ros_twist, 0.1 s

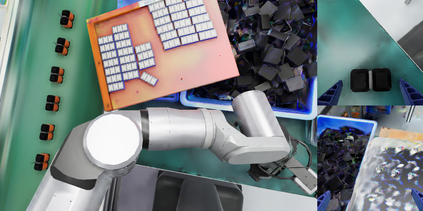R 442 -321 329, 80 22 -56, 26 -97 -2, 103. L 220 -190 37, -36 -45 -82, -79 61 1, 76. Camera 300 38 700, 7 18 -98, 14 -98 -17

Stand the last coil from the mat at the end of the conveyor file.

right_twist: {linear: {x: 0.000, y: 0.000, z: 0.000}, angular: {x: 0.00, y: 0.00, z: 0.00}}
right_gripper: {position: 0.103}
left_twist: {linear: {x: -0.007, y: -0.017, z: -0.047}, angular: {x: 0.00, y: 0.00, z: 0.00}}
left_gripper: {position: 0.077}
